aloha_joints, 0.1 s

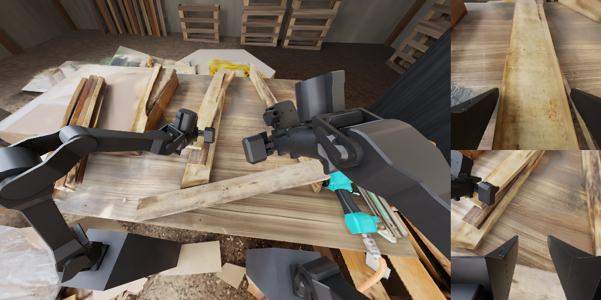R joints 20 69 66 -43 -4 -4, 316 -181 229, 63 31 -72, 44 -90 0, 35. L joints -33 117 70 11 -22 -16, 485 74 76, 84 -9 -54, -10 -99 1, 86. Camera 49 -88 536, 58 5 -81, 9 -100 0
[-0.576, 2.039, 1.229, 0.186, -0.392, -0.276, 1.00, 0.346, 1.209, 1.151, -0.743, -0.075, -0.076, 0.41]

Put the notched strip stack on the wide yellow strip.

[-0.560, 1.964, 1.273, 0.062, -0.381, -0.268, 1.00, 0.346, 1.209, 1.151, -0.743, -0.075, -0.076, 0.41]
